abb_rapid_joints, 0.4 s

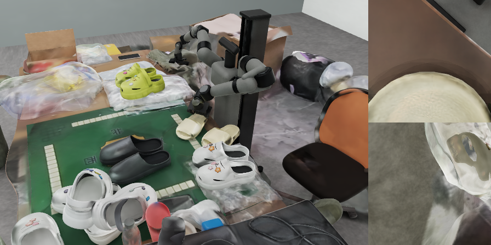R joints -41 106 -83 -55 45 -31 -75, 51 -634 -66, -3 34 -94, 65 -71 -28, 89. L joints -107 75 -106 -131 19 -13 -69, 188 95 18, -32 -29 -90, -67 74 0, 76. Camera 798 1497 1013, -28 -78 -56, -94 34 0
T_ROB_R: MoveAbsJ [-41.3,106.0,-83.0,-55.5,45.4,-31.3,-75.5], vmax, fine, tool0;
T_ROB_R: g_MoveTo 89.4;
T_ROB_L: MoveAbsJ [-106.5,75.4,-106.3,-131.0,19.0,-13.2,-68.7], vmax, fine, tool0;
T_ROB_L: g_MoveTo 76.0;

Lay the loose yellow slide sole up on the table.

T_ROB_R: MoveAbsJ [-46.6,114.3,-82.8,-61.3,48.2,-27.2,-78.2], vmax, fine, tool0;
T_ROB_R: g_MoveTo 89.8;
T_ROB_L: MoveAbsJ [-107.1,75.4,-106.4,-131.0,19.0,-13.2,-68.5], vmax, fine, tool0;
T_ROB_L: g_MoveTo 35.1;
